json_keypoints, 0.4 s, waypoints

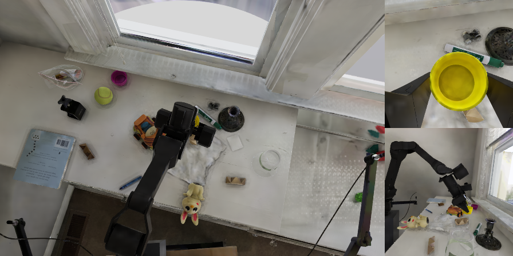R 443 -189 88, 56 -25 -79, -43 -90 -1, 52. Camera 118 -185 1072, 29 -1 -96, -6 -100 -1
{"arm": {"points": [375.8, -158.8, 182.6, 458.0, -156.4, 88.0, 427.1, -221.8, 87.1]}}

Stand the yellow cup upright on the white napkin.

{"arm": {"points": [284.3, -203.0, 170.4, 361.9, -218.9, 75.7, 329.6, -266.7, 74.9]}}
